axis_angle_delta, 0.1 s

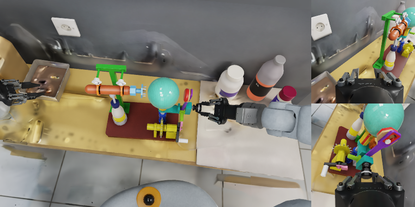R 442 -250 176, 56 54 -63, 82 -26 50, 26. L 602 295 255, 28 -77 -57, -94 -34 0, 40. Camera 84 -4 991, 45 -10 -89, -23 -97 0

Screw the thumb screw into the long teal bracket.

right position: 0.4 0.0 0.3; rotation: 0.27 0.96 0.06 8.2; gripper: 0.0
left position: 0.0 0.0 0.0; rotation: 0.27 -0.93 0.25 0.1; gripper: 4.0
